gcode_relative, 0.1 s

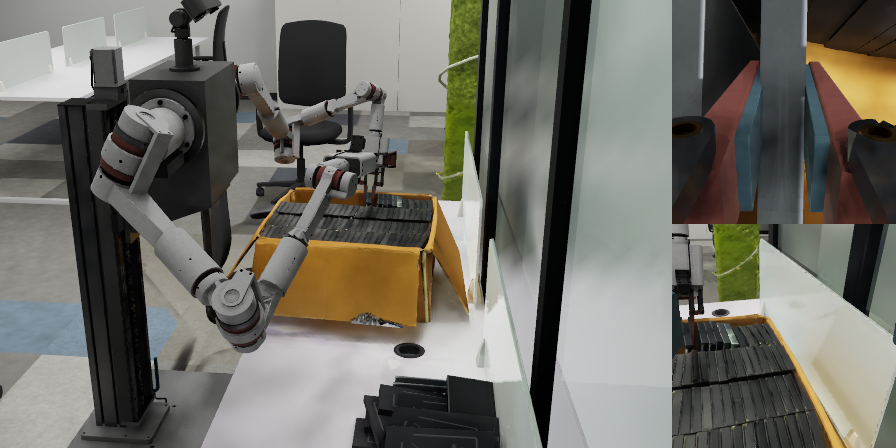R 433 3 460, 34 94 -10, 94 -33 6, 76. L 386 456 197, -6 -41 -91, -100 -5 9, 13. Camera 519 -1712 919, -10 93 -34, 99 10 0

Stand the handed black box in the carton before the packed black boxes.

T1 G91 G1 X0.0 Y0.0 Z0.0 A0.0 B0.0 C0.0 S78.2
T2 G91 G1 X0.0 Y0.0 Z0.0 A0.0 B0.0 C0.0 S6.4
